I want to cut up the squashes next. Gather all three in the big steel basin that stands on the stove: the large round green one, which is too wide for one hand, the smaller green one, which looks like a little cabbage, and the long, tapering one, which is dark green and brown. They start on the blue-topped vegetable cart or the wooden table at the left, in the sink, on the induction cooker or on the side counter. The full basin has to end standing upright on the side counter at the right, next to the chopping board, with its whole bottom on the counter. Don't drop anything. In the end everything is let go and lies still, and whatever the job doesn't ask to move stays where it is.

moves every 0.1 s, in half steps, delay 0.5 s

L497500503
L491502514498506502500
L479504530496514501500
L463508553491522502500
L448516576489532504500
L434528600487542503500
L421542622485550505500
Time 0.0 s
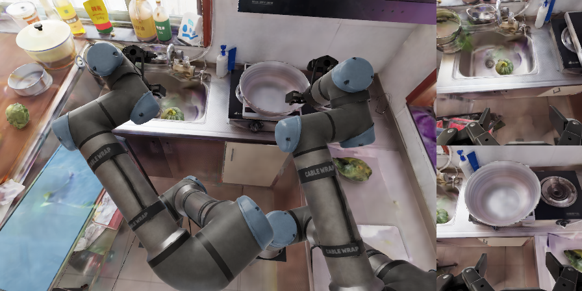C559 R577654386502587549600502492087 L441658396505588547599500489087

L410562644483558504500
L402586660483566502500
L397614676482572500500
L395644685482576498500
L420620644486560497500
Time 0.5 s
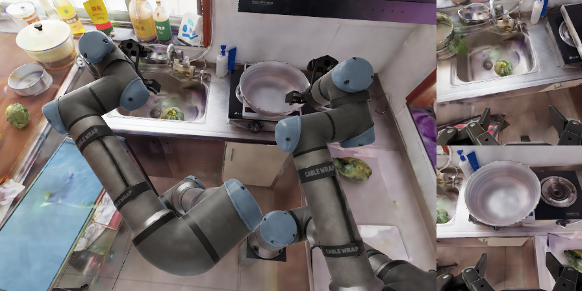C559 R577654386502587549600502492087 L435660405510590542597501476087

L422646646489562495500
L426672647489564493500
L425710657490570492500
L443674625492556492500
L450700622492560490500
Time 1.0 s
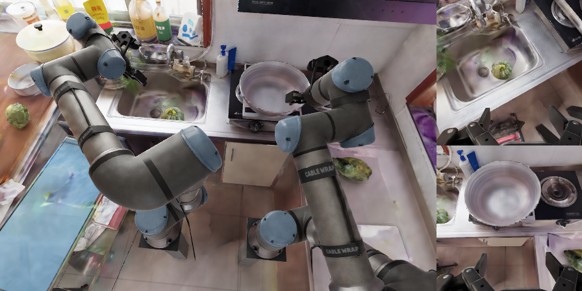C559 R577654386502587549600502492087 L421673428521594528583498445087

L457722615492562488500
L468680587496548491500
L472706586496552489500
L480722580497554487500
L485744575497556485500
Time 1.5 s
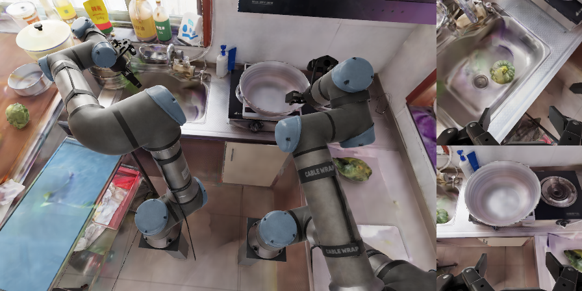C559 R577654386502587549600502492087 L410698450531594513561491421087

L491696557497544487500
L498696547497542487500
L502688537499540487500
L506680530499538487500
L507662522499532487500
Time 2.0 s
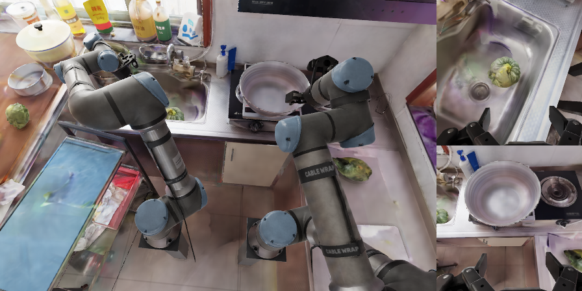C559 R577654386502587549600502492087 L405728465539592501536486408087

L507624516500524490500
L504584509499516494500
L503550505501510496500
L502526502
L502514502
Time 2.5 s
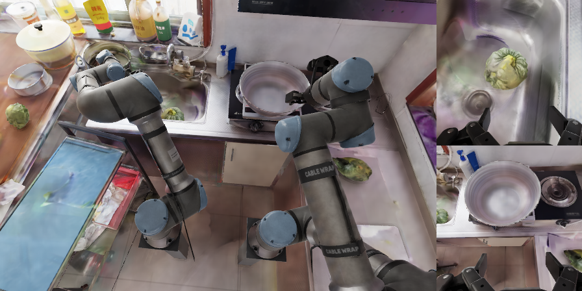C559 R577654386502587549600502492087 L405758472544589490513483402087

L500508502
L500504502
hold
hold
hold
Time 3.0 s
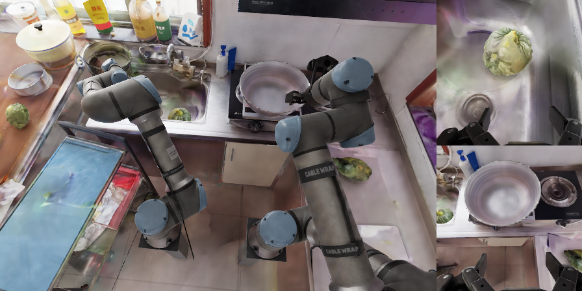C559 R577654386502587549600502492087 L405770473546588486504483402087

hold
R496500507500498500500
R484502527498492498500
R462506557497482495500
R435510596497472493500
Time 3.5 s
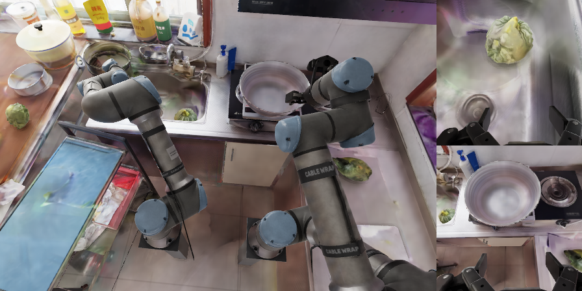C559 R577654386502587549600502492087 L405771473546588486503483402087

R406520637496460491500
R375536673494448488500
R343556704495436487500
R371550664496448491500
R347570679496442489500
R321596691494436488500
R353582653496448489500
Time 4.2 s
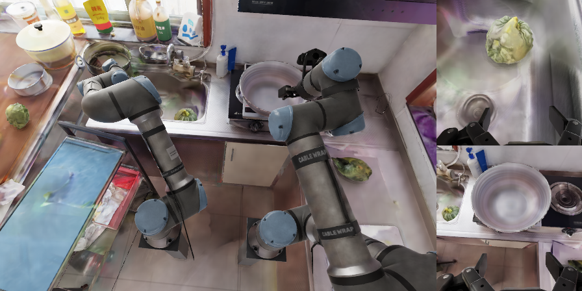C559 R571656396500588548600499503087 L405771473546588486503483402087

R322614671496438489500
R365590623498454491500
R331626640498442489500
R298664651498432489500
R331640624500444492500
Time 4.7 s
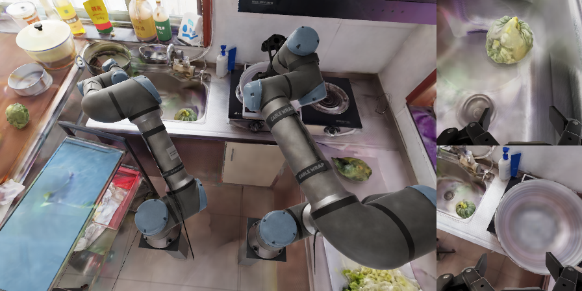C559 R549665424491589544594493533087 L405771473546588486503483402087

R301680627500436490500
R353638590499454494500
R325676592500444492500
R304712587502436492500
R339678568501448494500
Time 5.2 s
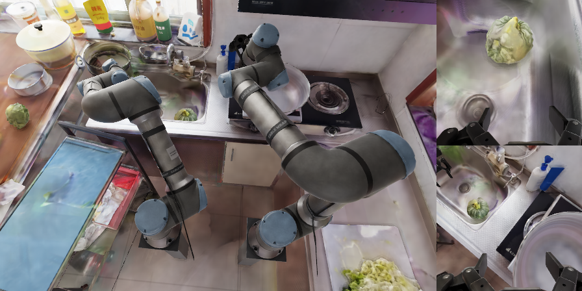C559 R524682446484591539580489559087 L405771473546588486503483402087

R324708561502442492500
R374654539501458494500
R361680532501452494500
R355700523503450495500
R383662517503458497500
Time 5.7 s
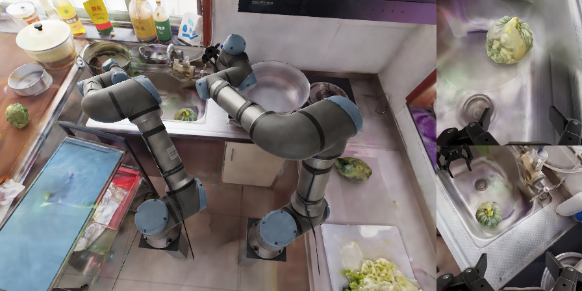C559 R497708462477592532559486580087 L405771473546588486503483402087

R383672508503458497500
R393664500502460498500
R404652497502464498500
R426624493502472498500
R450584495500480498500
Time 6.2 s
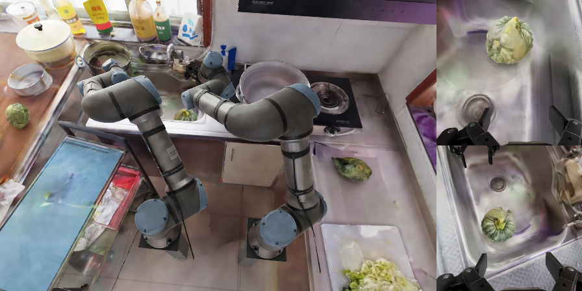C559 R475735468472592527536484592087 L405771473546588486503483402087

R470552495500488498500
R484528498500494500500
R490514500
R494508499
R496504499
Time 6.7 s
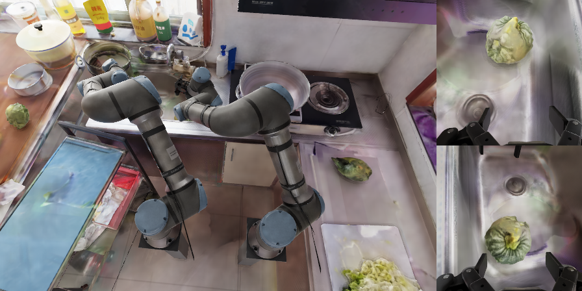C559 R460758469469592522517483597087 L405771473546588486503483402087

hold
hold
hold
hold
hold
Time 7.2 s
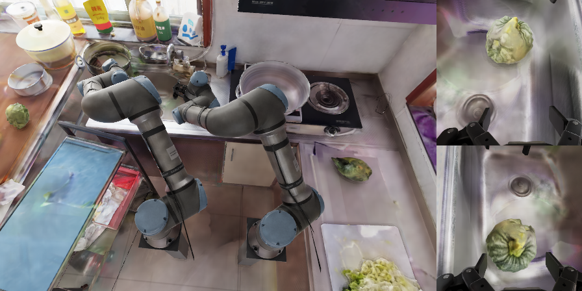C559 R457763468468592521513483598087 L405771473546588486503483402087

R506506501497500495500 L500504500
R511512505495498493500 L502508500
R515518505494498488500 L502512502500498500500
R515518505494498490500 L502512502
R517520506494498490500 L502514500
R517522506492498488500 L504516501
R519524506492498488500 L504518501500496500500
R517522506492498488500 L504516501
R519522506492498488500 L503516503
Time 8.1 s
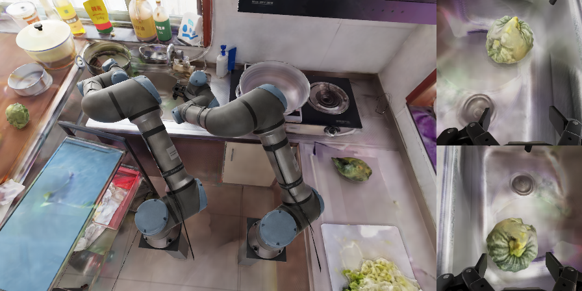C559 R458764469470593519512484598087 L405771474546588487503483401087

R519522506492498488500 L503516503
R521524507492498488500 L503518503
R519522506492500488500 L504516501
R519522506492500488500 L504516501502498500500
R519522506492500488500 L504516501
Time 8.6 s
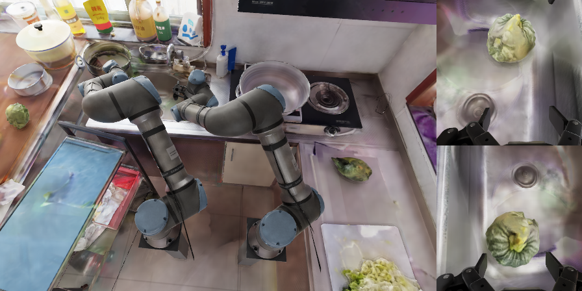C559 R460768469475596516510487599087 L405773474546588487505483402087

R521524507491498488500 L503518503
R517522506492498488500 L503514503
R519522506492498488500 L503516503500498498500
R519524506492498488500 L504516501
R521524507492498488500 L504518501500496498500
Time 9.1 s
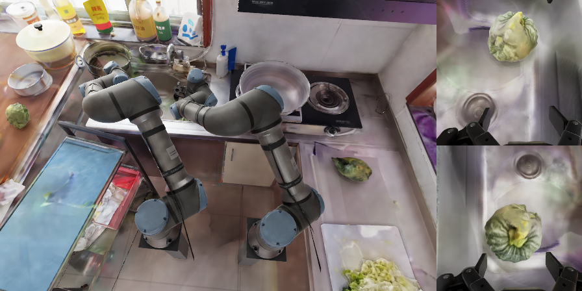C559 R462771470481597512509490599087 L405775474546588488505484401087

R517522506492498488500 L502516500
R517522506492498488500 L502516502
R519524506494500488500 L502516502
R519526506494500488500 L502518502
R517522506494500490500 L502516500
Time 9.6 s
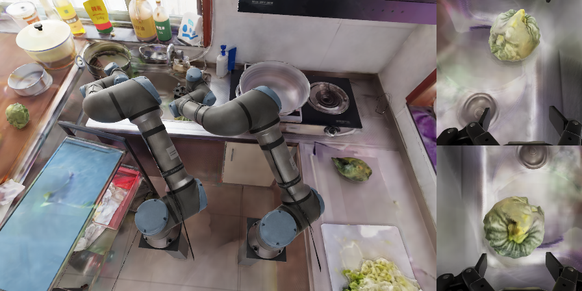C559 R465774471487599507507493600087 L406776475546588489506485401087

R518524504494500490500 L502516502502498500500
R518524504494498492500 L502516502
R518526504495498493500 L503518503
R516522504495498493500 L504516501
R516524504497500493500 L504518501500496500500
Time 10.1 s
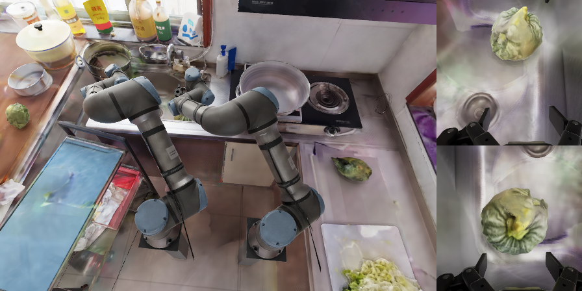C559 R467778472492600504506497600087 L406778475546588490507485401087

R514526503497500493500 L504518501
R514526503 L504518501
R514528501 L503520503
R514530501 L503520503500498498500
R514530501 L503520503
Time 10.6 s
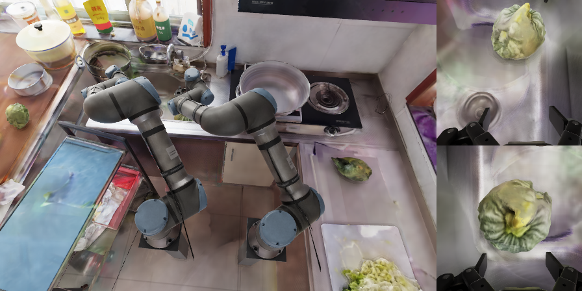C559 R469781472496600501505499600087 L406780475546588491508486401087

R512530501 L503520503502496498500
R513532499 L503520503
R511532498498500498500 L503520503
R511534498 L503520503
R508534500 L503520503
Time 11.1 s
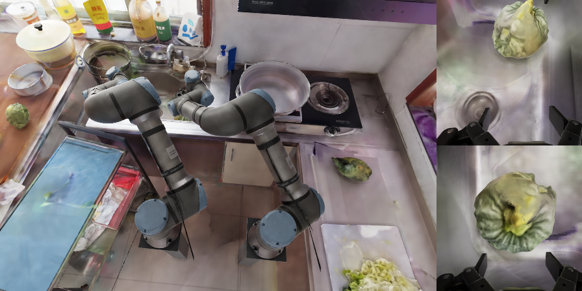C559 R471785472499600500505500600087 L406782476546588492509486401087

R508532502 L503520503500496500500
R506532501 L504520501
R504532501 L504522501
R504532501 L504522501502498500500
R500530502 L503522503
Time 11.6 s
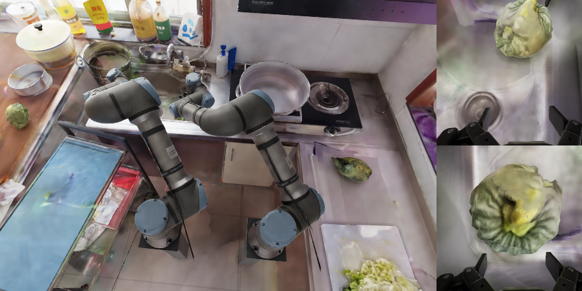C559 R472790472499600500505500600087 L406785476546588493511487401087

R495530503 L503522503502496500500
R493524503 L503520503
R485518503500502502500 L503520503
R479512503 L503520503
R477508503501502504500 L504520501
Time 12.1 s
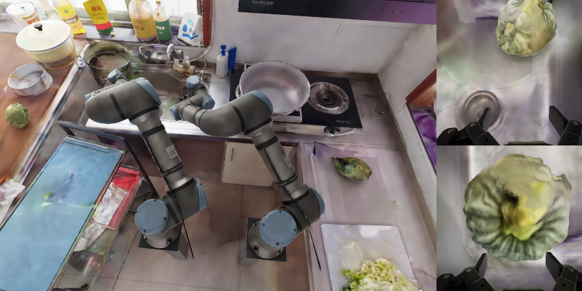C559 R473795472500600500505500600087 L407787477546589494512487402087

R472506504501502506500 L506520501500498498500
R469504503502504511500 L505520503
R469502503502504511500 L505520503502496498500
R466502505501504513500 L503520503
R466502505501504513500 L503520503
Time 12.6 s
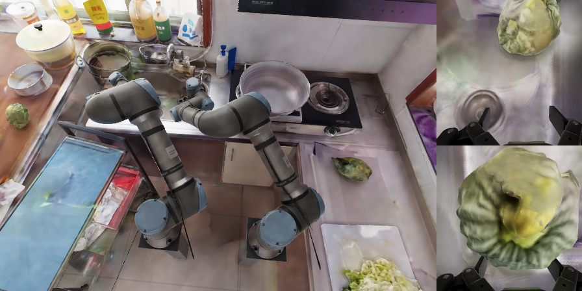C559 R472798473499600500505500600088 L407790477546589496513488402087

R466502505501504513500 L504520501
R466500505501504513500 L502516500
R466500505501504515500 L502514500
R466500505501504515500 L502510498
R466500505501504515500 L502508498
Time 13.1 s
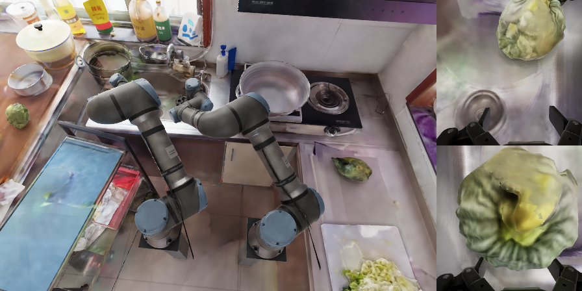C559 R467799473495600500507500600088 L407792478546589497514489402087

R466500505501504515500 L502506498
R468500505501504513500 L502504498
R468500505501504513500 L502504498
R468500507501504513500
R468500505501504515500
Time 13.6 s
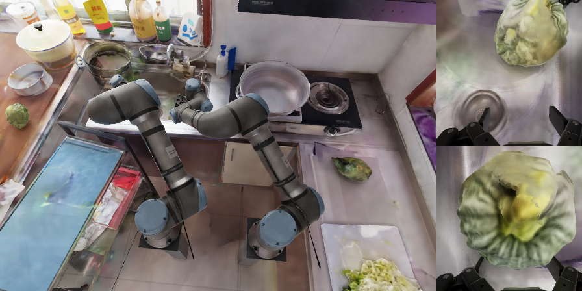C559 R462799474488599501509500600088 L407794478546589498515490402087

R466500505501504515500
R468500505503504515500
R470500506501504513500
R474500504502504511500
R477502503502502511500
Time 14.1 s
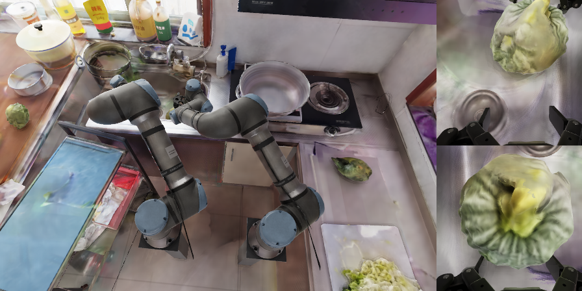C559 R457799474481598502511500599088 L408794478546589498515489402087

R479500503502502509500
R479500503502502509500
R481500504500502508500
R481500502500502508500
R485500503501502506500
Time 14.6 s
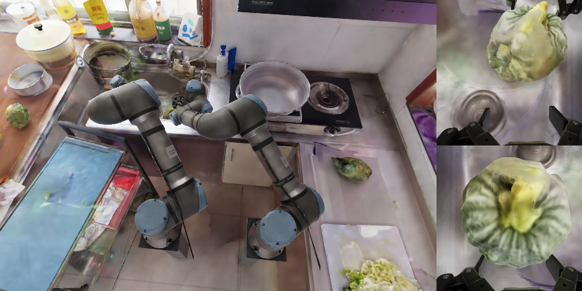C559 R453799475474597503512500599088 L408794478547588498515489402087

R485500501501502506500
R487500501
R487500501501502504500
R489500502
R489500502501502504500
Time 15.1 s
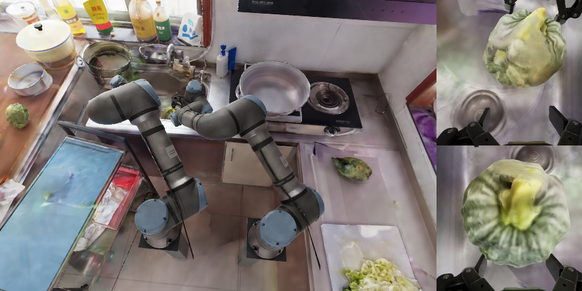C559 R450799476470595504513500599088 L408794478547588498515489402087

R489500502
R489500502501502504500
R489500502
R489500502501502504500
R489500502499500504500
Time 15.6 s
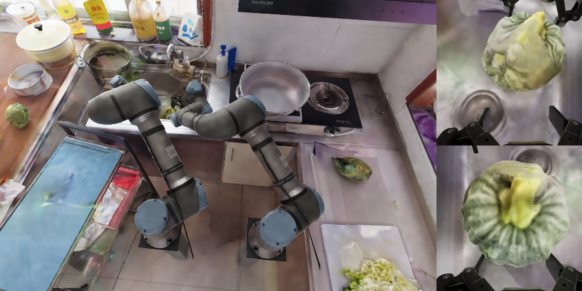C559 R448799476468595505514500599088 L408794478547588498515489402087

R492500500
R496500501501500506500
R500500500501502506500
R504502499500502508500
R506502499501502506500
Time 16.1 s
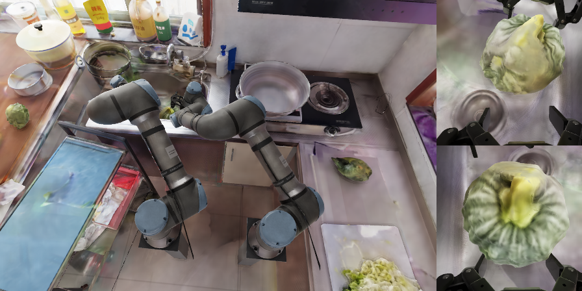C559 R447799476466594505515500599088 L408794478547588498515489402087

R506502499
R504502499
hold
hold
hold
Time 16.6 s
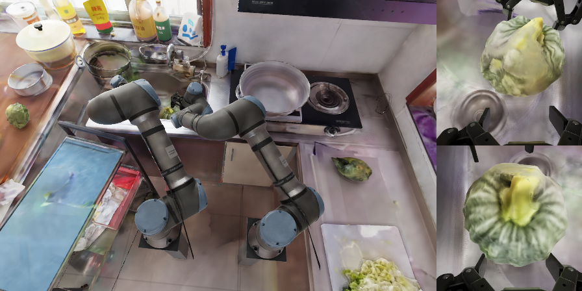C559 R446799476463593506515500599087 L408794478547588498515489402087

hold
hold
hold
hold
hold
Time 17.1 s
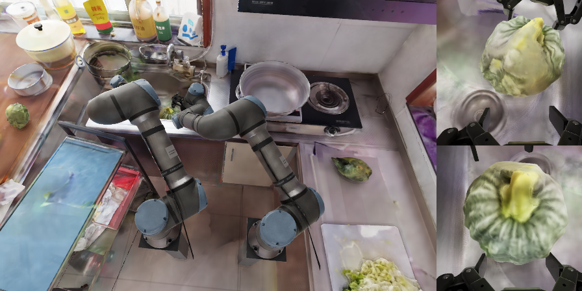C559 R446800476462592506515500599087 L408794478547588498515489402087

R500500502498494502500 L502508498500496500481
R502504502495488503500 L505516495500494500481
R501504504493488503500 L505518495500494500481
R503512503491484502500 L510524492498492500490
R503514503491482502500 L510526492498492500494
R503516503491482504500 L510528490498492500500
R503516503491482504500 L511530488498492500500
R502516502491482504500 L513528489498494500500
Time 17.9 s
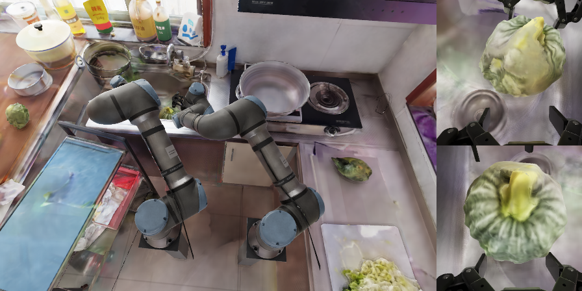C559 R447799476461592505514501599087 L408795478546589498516489402081

R502514502491482502500 L512526491498494500500
R502514502491484502500 L510524490
R502510502494488501500 L510522492
R500510502494488501500 L510520492498496498500
R500510500496490501500 L510518494
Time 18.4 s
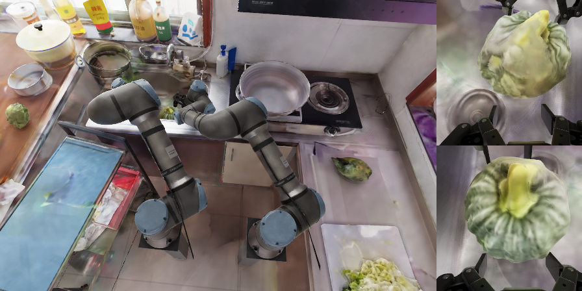C559 R447801477460591497505506600087 L409798477546589500520489403068

R498512500496490501500 L512518494
R498512500495490503500 L510516494
R498512502495490503500 L510516494498496500500
R498510502496492501500 L510514494
R498508500 L509512496
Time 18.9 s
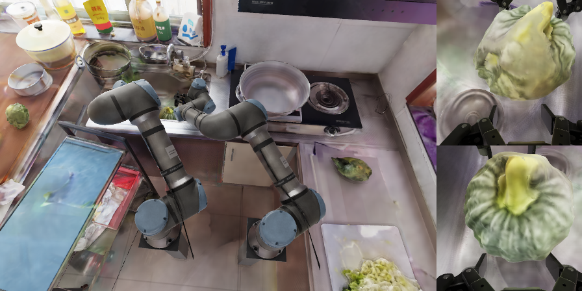C559 R447802477459591490498509600087 L410800476546589500522489403068

R496508499 L509512496
R494508499 L509510496
R494508499 L509510496
R492508498 L509510496
R492506498 L509510496
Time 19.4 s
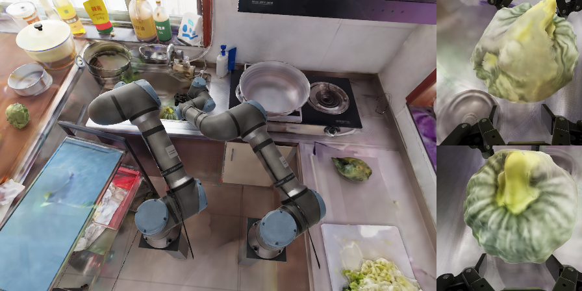C559 R447803477459590486493512599087 L411802476546589501523489403068

R492506498 L509510496
R492506498 L511510496
R492506498 L511510496
R492506498 L511510496
R492506498 L511510496
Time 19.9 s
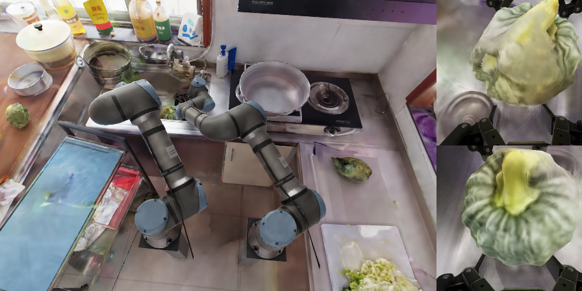C559 R446804477459590486492512599087 L412802476546589501524488404068

R493506496 L509508496
R495506497 L507508495
R497506497 L507508495
R497506497 L505506497
R498506500 L505506497
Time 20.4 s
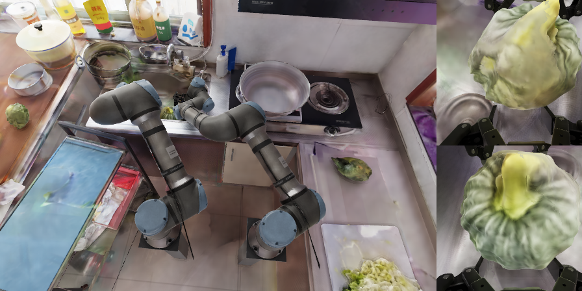C559 R445804477459590486492512599087 L413803476546589501524488404068

R498504500 L503506497
L503506497
L500504498
hold
hold
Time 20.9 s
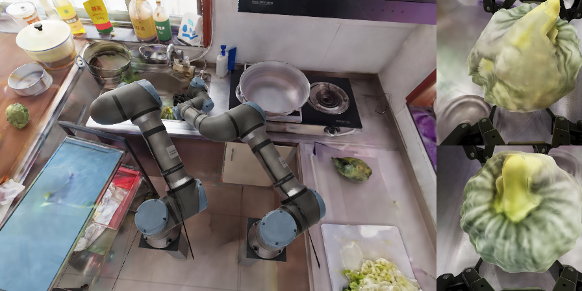C559 R445804477459590485492512599087 L414803476546589501524488404068

hold
hold
hold
R498500500 L502498502
R496500499 L503498503
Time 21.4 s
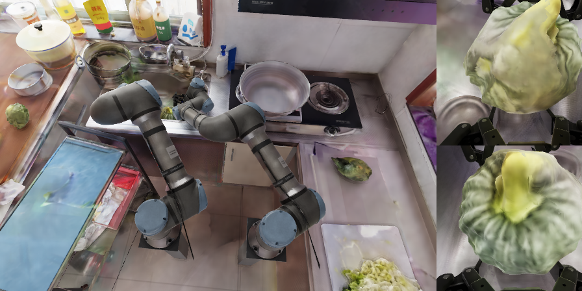C559 R445805477459590485491512599087 L414804475546589500524488404068

R494500499 L504498501
R492500498 L506498501
R492500498 L508498502
R492500498 L508498502
R492500498 L508498502
R492500498 L508498502
R495500497 L508498502
R495500497 L507496504
R495500497 L505496503
R495500497 L505496503
R495500497 L505496503
R495500497 L505496503
R491500496 L510496502
R489500495 L512496503
R489480495 L512476503
R489458495 L511456505
R489432495 L511430505
R488408497 L511410507
R489384502 L510388508
R489366504 L510370510
R489364504 L512366511
R490366506 L512368511
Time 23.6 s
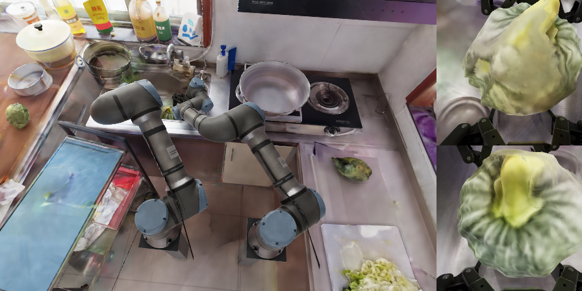C559 R444804477460590485492512599088 L415802475546589500524488404068

R491396504 L512400509
R489428502 L512430509
R490454500 L513458507
R490470500 L513476505
R490480500 L513484505
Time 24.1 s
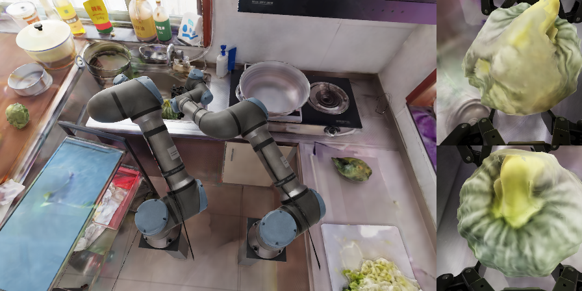C559 R444788478460590485492513599088 L414787476546589500525488404068

R488484497 L511488505
R488486497 L511490505
R488486497 L511492505
R488488497 L511492505
R488488497 L511492505
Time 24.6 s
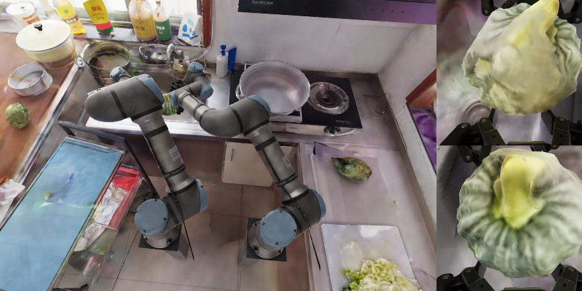C559 R444779479460590485492513599088 L415777476546589500525488404068

R499462496503500503500 L521468505502502498500
R507438495505502503500 L530442505504504499500
R537404492507504504500 L559408503509508498500
R564380488510506502500 L586382501513510499500
R592366484512508503500 L613368499515512499500
R577392485510506502500 L599394498513510499500
R588390483512508503500 L610392496513510499500
R596388483512508503500 L618390496513510499500
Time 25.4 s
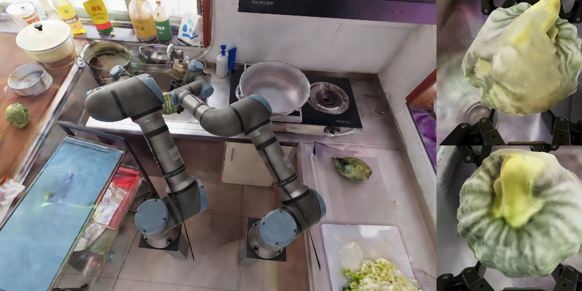C559 R445776479460590486493512599088 L415775477546589500524488404068

R611378482514508503500 L632380495513510499500
R587400485512506503500 L610402496511508498500
R594396484512506503500 L616398495511508498500
R600390484512506503500 L622394495511510498500
R613380482514508501500 L635382494513510499500
